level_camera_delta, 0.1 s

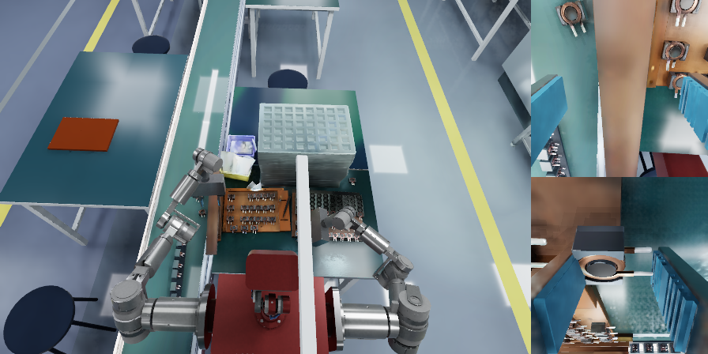R 169 1308 500, -54 84 2, -3 0 -100, 38. L -222 1179 597, 1 99 -14, 100 0 7, 67. Camera 1342, 1 85 53, 100 -1 0

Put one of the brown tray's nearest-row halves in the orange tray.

R500487500500500500488 L500500500500500500498
